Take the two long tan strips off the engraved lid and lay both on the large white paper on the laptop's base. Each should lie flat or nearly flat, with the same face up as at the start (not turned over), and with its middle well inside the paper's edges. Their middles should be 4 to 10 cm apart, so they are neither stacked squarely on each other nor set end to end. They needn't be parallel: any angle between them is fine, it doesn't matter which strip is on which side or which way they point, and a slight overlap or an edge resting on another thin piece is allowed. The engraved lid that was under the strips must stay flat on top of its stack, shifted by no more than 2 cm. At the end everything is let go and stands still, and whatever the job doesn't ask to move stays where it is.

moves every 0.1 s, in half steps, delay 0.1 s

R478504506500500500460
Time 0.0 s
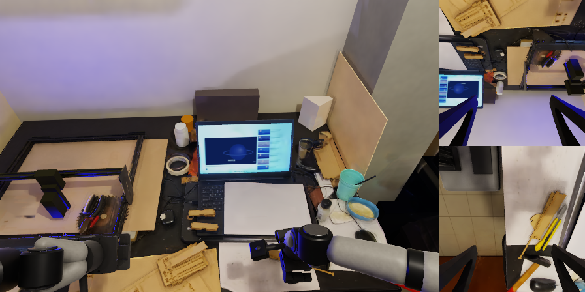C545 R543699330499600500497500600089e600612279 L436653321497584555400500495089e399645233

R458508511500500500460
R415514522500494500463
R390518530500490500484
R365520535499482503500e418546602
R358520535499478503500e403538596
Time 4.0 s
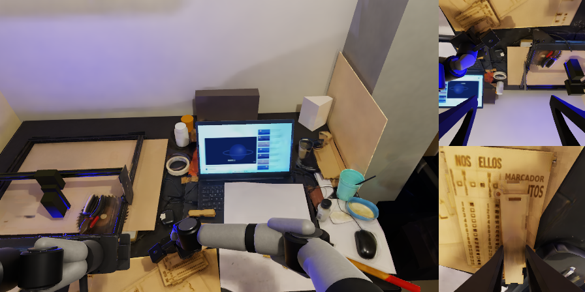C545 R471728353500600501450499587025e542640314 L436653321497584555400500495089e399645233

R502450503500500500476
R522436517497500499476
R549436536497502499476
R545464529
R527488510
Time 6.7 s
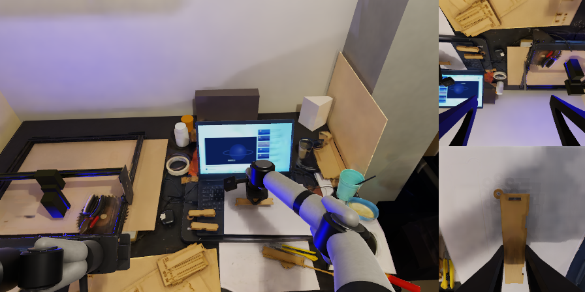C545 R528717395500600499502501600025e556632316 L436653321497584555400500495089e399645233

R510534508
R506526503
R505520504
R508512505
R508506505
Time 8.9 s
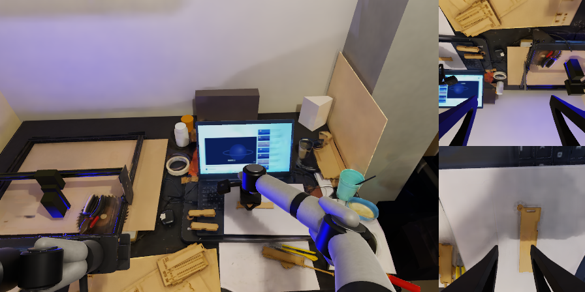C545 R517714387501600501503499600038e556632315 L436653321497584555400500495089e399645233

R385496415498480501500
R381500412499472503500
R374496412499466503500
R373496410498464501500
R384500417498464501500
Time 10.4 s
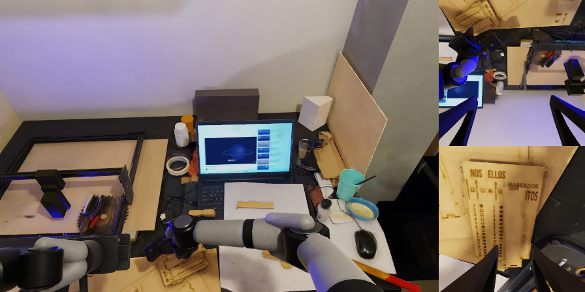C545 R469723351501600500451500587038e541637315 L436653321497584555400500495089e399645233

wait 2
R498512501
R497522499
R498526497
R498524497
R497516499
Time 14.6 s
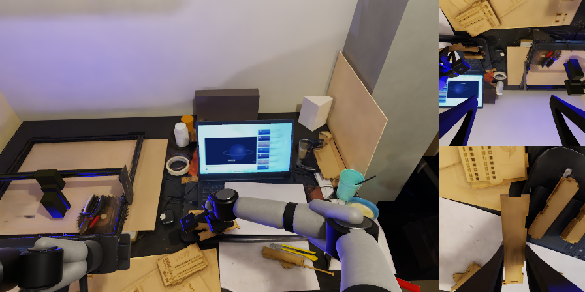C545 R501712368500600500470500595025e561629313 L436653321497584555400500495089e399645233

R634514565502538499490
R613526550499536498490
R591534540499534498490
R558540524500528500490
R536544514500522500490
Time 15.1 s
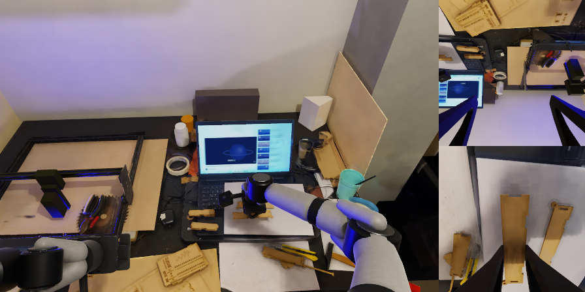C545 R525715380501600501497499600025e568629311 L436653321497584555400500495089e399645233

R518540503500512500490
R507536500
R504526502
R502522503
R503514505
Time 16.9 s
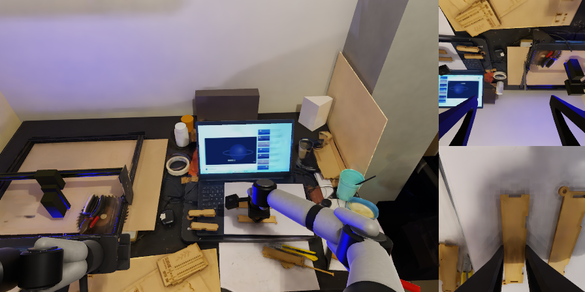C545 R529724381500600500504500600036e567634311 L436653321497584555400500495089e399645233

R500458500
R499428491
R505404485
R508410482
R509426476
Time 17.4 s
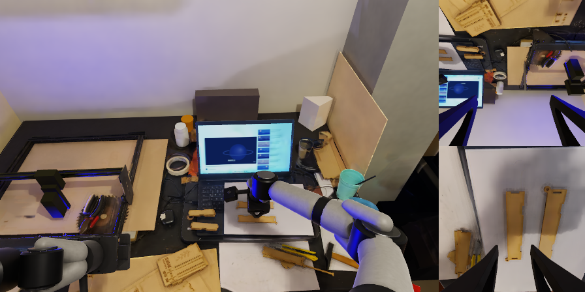C545 R527710381500600502504498600038e570628310 L436653321497584555400500495089e399645233

R509462481
R508490486
R506502490
R506504490
R504504491
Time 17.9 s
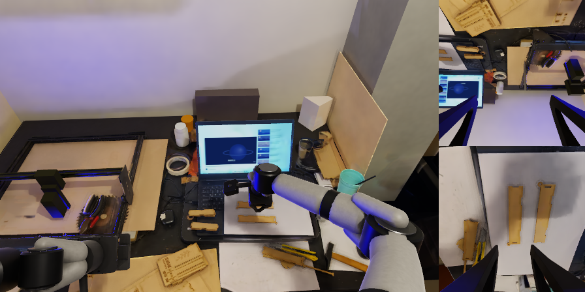C545 R528702380500600503504497600038e573622309 L436653321497584555400500495089e399645233

R504504491
R503502494
R502500496
hold
hold
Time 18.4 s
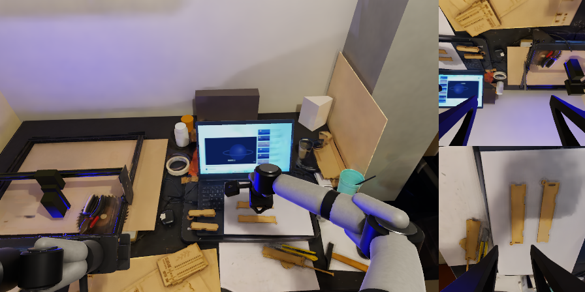C545 R529702379500600502505498600038e573622309 L436653321497584555400500495089e399645233

hold
hold
hold
hold
hold
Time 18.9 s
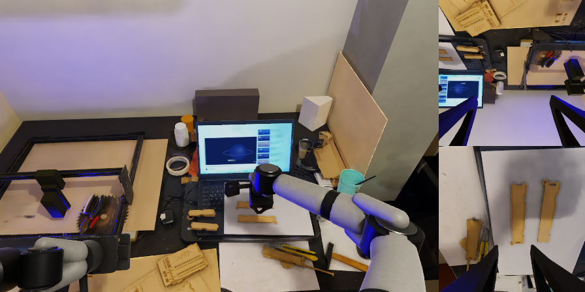C545 R529702378500600501505499600038e573622309 L436653321497584555400500495089e399645233

hold
hold
hold
hold
hold
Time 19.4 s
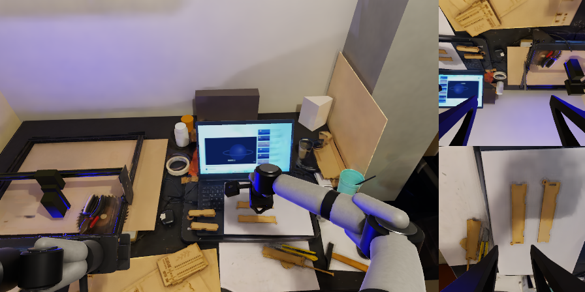C545 R529702378500600501505499600038e573622309 L436653321497584555400500495089e399645233

hold
hold
hold
hold
hold
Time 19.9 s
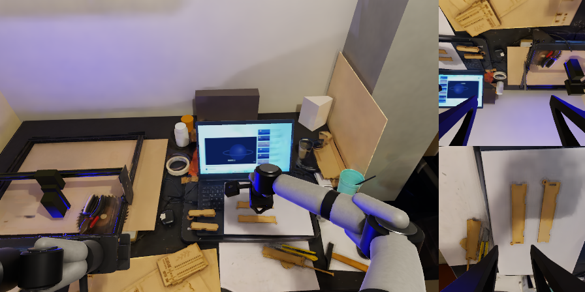C545 R529702378500600501505499600038e573622309 L436653321497584555400500495089e399645233

done
